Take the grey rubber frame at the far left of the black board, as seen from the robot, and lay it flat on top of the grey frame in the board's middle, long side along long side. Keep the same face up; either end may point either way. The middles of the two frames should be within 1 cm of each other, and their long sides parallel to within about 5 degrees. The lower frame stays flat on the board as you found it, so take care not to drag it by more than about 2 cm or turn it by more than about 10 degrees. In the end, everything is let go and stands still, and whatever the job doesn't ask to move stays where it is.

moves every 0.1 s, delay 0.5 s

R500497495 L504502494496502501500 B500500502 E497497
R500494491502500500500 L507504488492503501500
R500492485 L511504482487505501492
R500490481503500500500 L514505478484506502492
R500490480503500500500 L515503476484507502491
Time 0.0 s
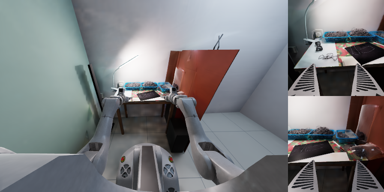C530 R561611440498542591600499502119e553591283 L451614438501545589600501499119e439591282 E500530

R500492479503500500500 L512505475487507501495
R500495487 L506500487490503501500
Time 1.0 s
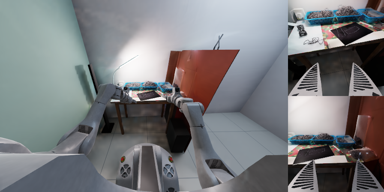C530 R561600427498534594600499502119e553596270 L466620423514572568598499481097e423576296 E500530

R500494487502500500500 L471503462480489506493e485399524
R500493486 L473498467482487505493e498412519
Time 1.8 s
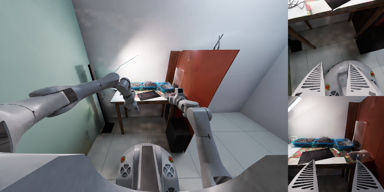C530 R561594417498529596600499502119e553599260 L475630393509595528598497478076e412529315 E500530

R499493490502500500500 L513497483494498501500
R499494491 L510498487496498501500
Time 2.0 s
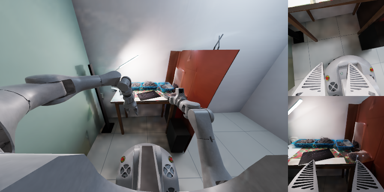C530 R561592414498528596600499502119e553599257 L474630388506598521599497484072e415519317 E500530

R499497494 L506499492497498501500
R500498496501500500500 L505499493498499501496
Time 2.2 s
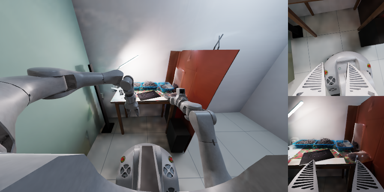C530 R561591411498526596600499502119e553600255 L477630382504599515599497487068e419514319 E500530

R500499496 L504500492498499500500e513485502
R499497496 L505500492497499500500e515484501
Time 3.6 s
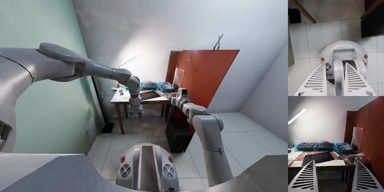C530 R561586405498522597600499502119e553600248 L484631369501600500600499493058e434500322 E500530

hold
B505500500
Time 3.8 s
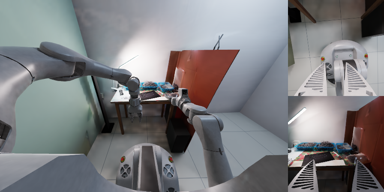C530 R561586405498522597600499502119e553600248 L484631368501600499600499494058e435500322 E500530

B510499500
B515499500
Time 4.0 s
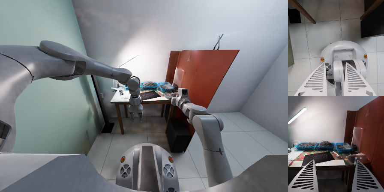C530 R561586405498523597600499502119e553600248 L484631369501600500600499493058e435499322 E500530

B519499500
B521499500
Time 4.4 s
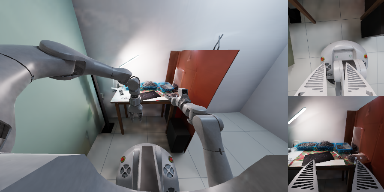C530 R561586405498523597600499502119e553600248 L484631368501600500600499494058e435499322 E500530

B522498500
B522498500
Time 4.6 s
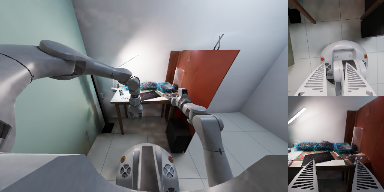C530 R561586405498523597600499502119e553600248 L484631368501600500600499494058e435499322 E500530

B522498500
B522498500
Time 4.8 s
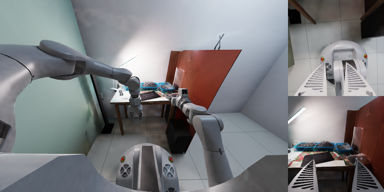C530 R561586405498523597600499502119e553600248 L484631368501600500600499494058e435499322 E500530

B522498500
B522498500
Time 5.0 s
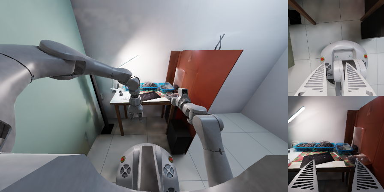C530 R561586405498523597600499502119e553600248 L484631368501600500600499494058e435499322 E500530

B522498500
B522497500
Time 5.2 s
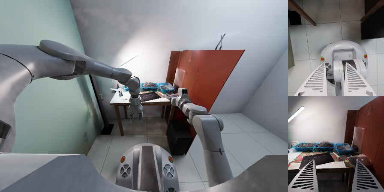C530 R561586405498523597600499502119e553600248 L484631368501600500600499494058e435499322 E500530

B522497500
B522497500
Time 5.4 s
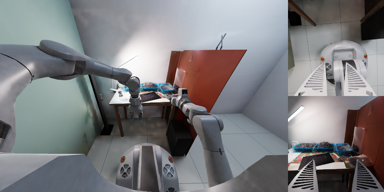C530 R561586405498523597600499502119e553600248 L484631368501600500600499494058e435499322 E500530

B522497500
B522498500
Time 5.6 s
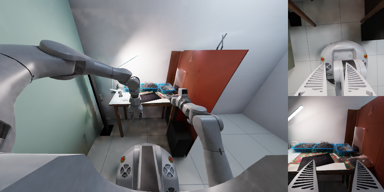C530 R561586405498523597600499502119e553600248 L484631368501600500600499494058e435499322 E500530

B522498500
B522498500
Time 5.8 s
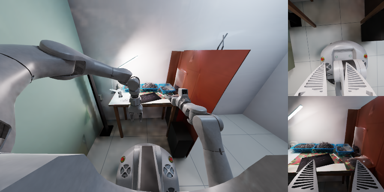C530 R561586405498523597600499502119e553600248 L484631368501600500600499494058e435499322 E500530

B522497500
B522497500
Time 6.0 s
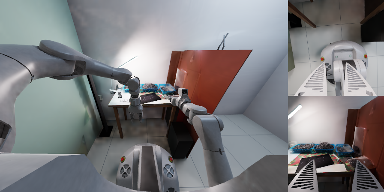C530 R561586405498523597600499502119e553600248 L484631368501600500600499494058e435499322 E500530

B522497500
B522497500
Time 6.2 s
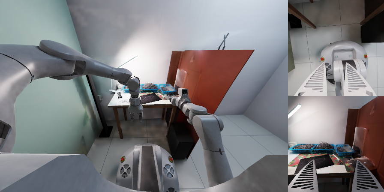C530 R561586405498523597600499502119e553600248 L484631368501600500600499494058e435499322 E500530

B522498500
B522498500
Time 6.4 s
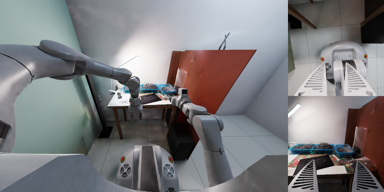C530 R561586405498523597600499502119e553600248 L484631368501600500600499494058e435499322 E500530

B522498500
B523498500
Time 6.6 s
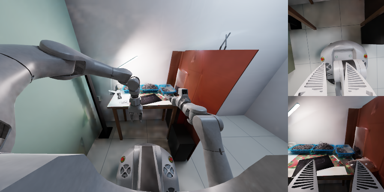C530 R561586405498523597600499502119e553600248 L484631368501600500600499494058e435499322 E500530

B523497500
B523497500
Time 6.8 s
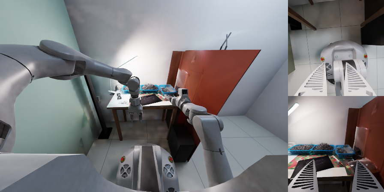C530 R561586405498523597600499502119e553600248 L484631368501600500600499494058e435499322 E500530

B522497500
B522497500
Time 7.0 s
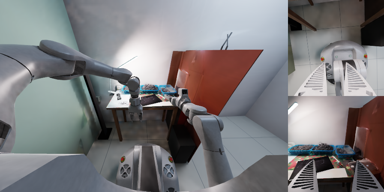C530 R561586405498523597600499502119e553600248 L484631368501600500600499494058e435499322 E500530

B522497500
B522498500
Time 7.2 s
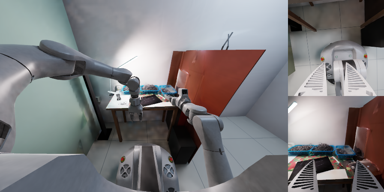C530 R561586405498523597600499502119e553600248 L484631368501600500600499494058e435499322 E500530

B522498500
B522498500
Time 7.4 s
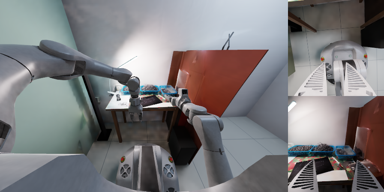C530 R561586405498523597600499502119e553600248 L484631368501600500600499494058e435499322 E500530

B522498500
B522497500
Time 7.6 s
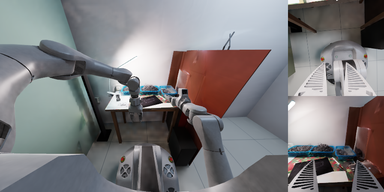C530 R561586405498523597600499502119e553600248 L484631368501600500600499494058e435499322 E500530

B522497500
B522497500
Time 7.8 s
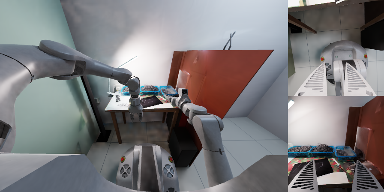C530 R561586405498523597600499502119e553600248 L484631368501600500600499494058e435499322 E500530

B522497500
B522498500
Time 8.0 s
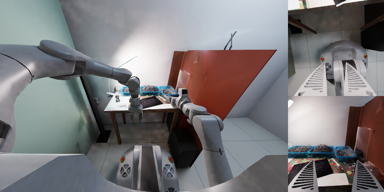C530 R561586405498523597600499502119e553600248 L484631368501600500600499494058e435499322 E500530

B522498500
B522498500
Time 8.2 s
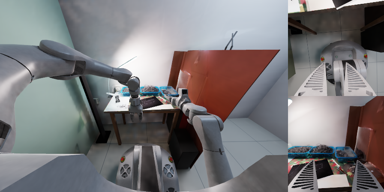C530 R561586405498523597600499502119e553600248 L484631368501600500600499494058e435499322 E500530

B522497500
B522497500
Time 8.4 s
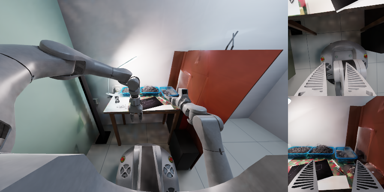C530 R561586405498523597600499502119e553600248 L484631368501600500600499494058e435499322 E500530

B522497500
B522497500
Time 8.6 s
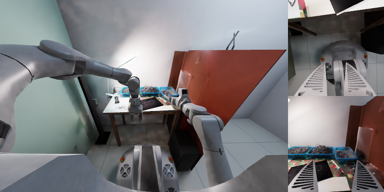C530 R561586405498523597600499502119e553600248 L484631368501600500600499494058e435499322 E500530

B523498500
B523498500
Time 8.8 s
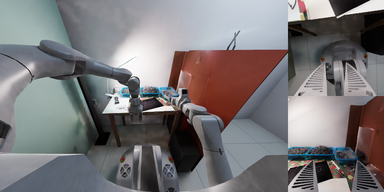C530 R561586405498523597600499502119e553600248 L484631368501600500600499494058e435499322 E500530

B523498500
B522498500
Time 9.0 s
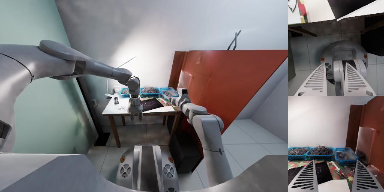C530 R561586405498523597600499502119e553600248 L484631368501600500600499494058e435499322 E500530

B522497500
B522497500
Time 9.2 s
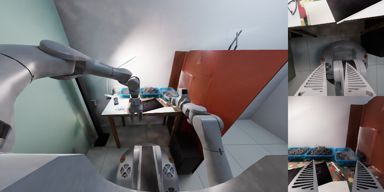C530 R561586405498523597600499502119e553600248 L484631368501600500600499494058e435499322 E500530

B522497500
B522497500
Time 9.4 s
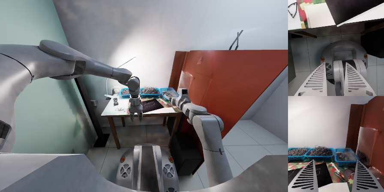C530 R561586405498523597600499502119e553600248 L484631368501600500600499494058e435499322 E500530

B522498500
B522498500
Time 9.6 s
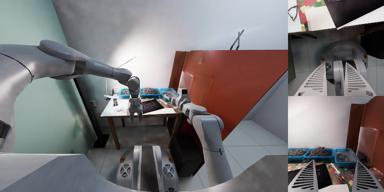C530 R561586405498523597600499502119e553600248 L484631368501600500600499494058e435499322 E500530

B522498500
B522498500
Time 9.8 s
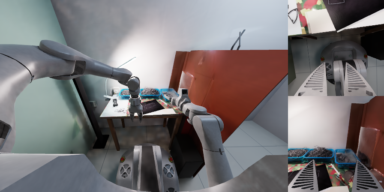C530 R561586405498523597600499502119e553600248 L484631368501600500600499494058e435499322 E500530

B522497500
B522497500
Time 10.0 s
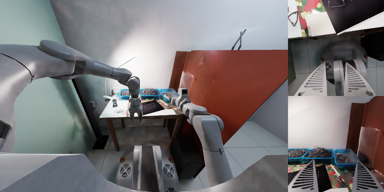C530 R561586405498523597600499502119e553600248 L484631368501600500600499494058e435499322 E500530

B522497500
B522497500
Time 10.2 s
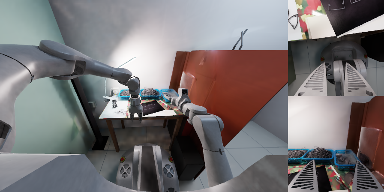C530 R561586405498523597600499502119e553600248 L484631368501600500600499494058e435499322 E500530

B522498500
B522498500
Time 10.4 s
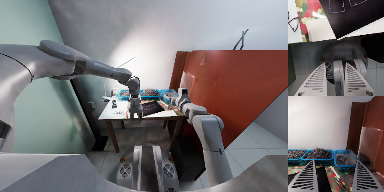C530 R561586405498523597600499502119e553600248 L484631368501600500600499494058e435499322 E500530

B522498500
B522497500
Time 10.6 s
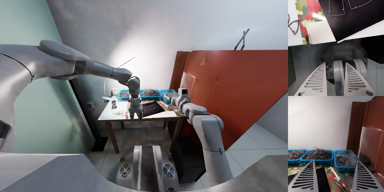C530 R561586405498523597600499502119e553600248 L484631368501600500600499494058e435499322 E500530

B522497500
B522497500
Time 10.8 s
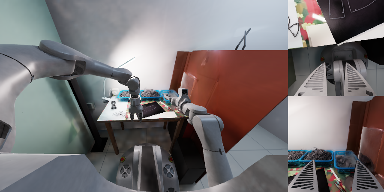C530 R561586405498523597600499502119e553600248 L484631368501600500600499494058e435499322 E500530

B522497500
B522498500
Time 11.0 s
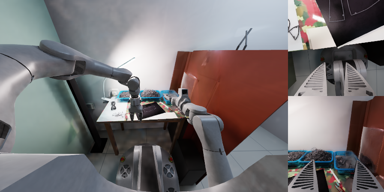C530 R561586405498523597600499502119e553600248 L484631368501600500600499494058e435499322 E500530

B523498500
B523498500
